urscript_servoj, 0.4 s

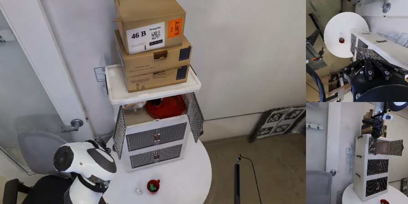R joints -15 -22 38 -129 -20 127 128, 508 144 704, 42 -35 -84, 89 -1 45, 1. Camera 29 126 1492, 63 -26 -73, -39 -92 0
servoj([-0.2557, -0.3890, 0.6565, -2.2580, -0.3484, 2.2089, 2.2349])
rq_move(253)

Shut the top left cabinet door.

servoj([-0.2281, -0.4138, 0.4688, -2.2129, -0.1621, 2.2795, 2.1071])
rq_move(255)
